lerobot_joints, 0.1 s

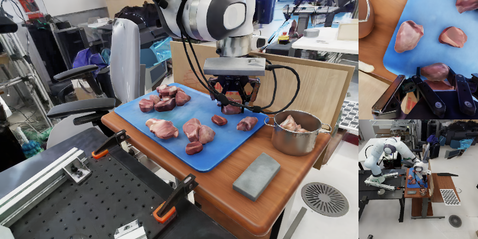R joints -6 39 4 -107 -5 147 -29, 634 -22 23, 0 0 -100, -51 86 0, 54. Camera 169 -349 358, 52 66 -54, 73 -67 -11
{"j1.pos": -6.1, "j2.pos": 38.5, "j3.pos": 3.9, "j4.pos": -107.4, "j5.pos": -5.0, "j6.pos": 147.0, "j7.pos": -29.3, "grip.pos": 62}

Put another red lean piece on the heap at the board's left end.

{"j1.pos": -6.1, "j2.pos": 38.1, "j3.pos": 4.0, "j4.pos": -107.4, "j5.pos": -5.0, "j6.pos": 146.1, "j7.pos": -29.4, "grip.pos": 17}
